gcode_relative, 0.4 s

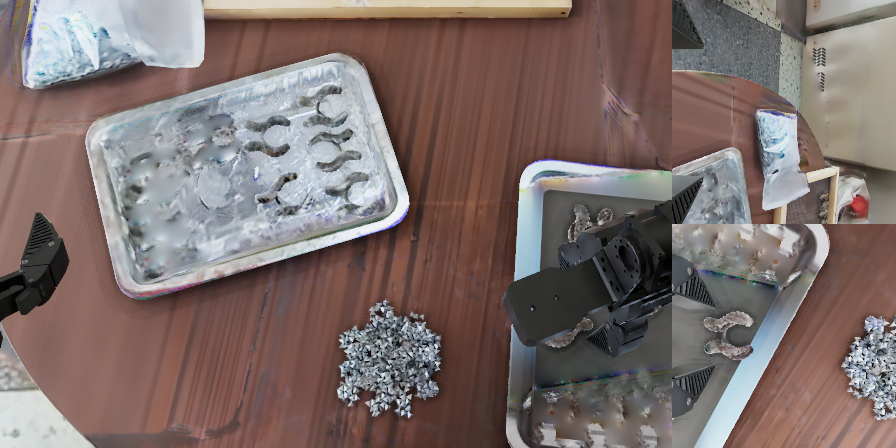R 283 -302 29, 0 0 -100, 99 12 0, 53. L 481 219 129, 79 -16 -59, -17 -98 3, 108. Camera 136 -10 945, 30 -8 -95, -26 -96 0

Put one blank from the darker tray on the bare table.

T1 G91 G1 X0.1 Y0.5 Z-10.8 A0.0 B0.0 C0.0 S52.4
